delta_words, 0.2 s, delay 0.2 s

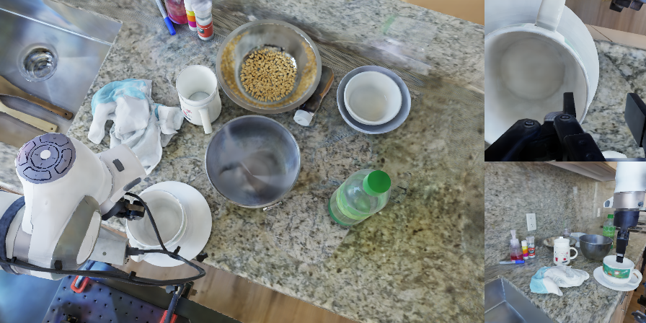R -239 835 143, -2 100 -3, -98 -1 18, 40. Camera 1145, 0 96 28, 100 0 0

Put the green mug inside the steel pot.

R right 6 down 3 away 4 tipaway 1 tipright 1 close 1
